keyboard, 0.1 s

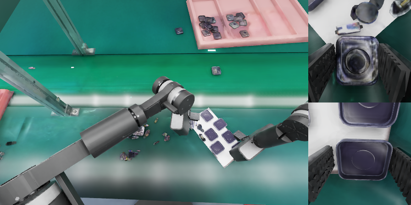R 308 621 96, 1 100 1, 84 -1 54, 56. L 127 619 199, 41 91 -7, -17 1 -99, 40. Camera 636, -2 90 43, 100 2 0

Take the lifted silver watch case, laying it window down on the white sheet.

R> a1 r8 s1 x2 L> r5 s1 x16
